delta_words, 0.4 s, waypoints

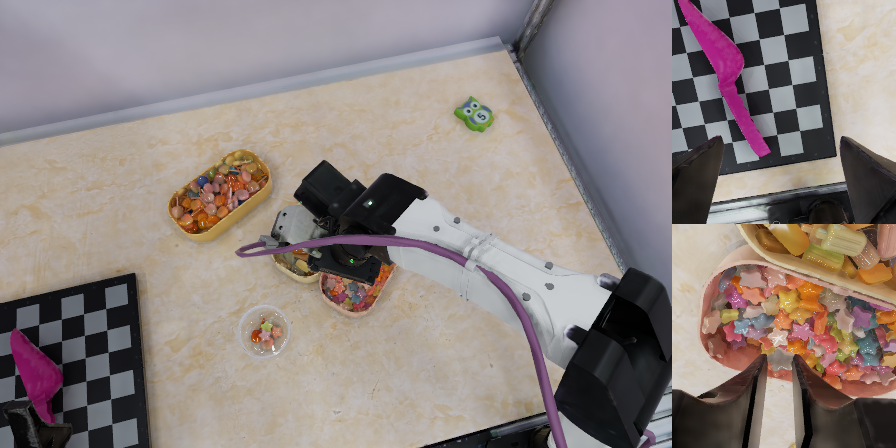R 42 664 188, -19 98 5, 24 0 97, 18. L -350 544 -39, -5 78 62, 100 -1 8, 85. Camera 740, 1 93 37, 100 -1 0

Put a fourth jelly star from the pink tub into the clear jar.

R left 26 up 54 near 27 tipnear 1 tipright 1 close 13 L down 1 tipaway 0 open 1
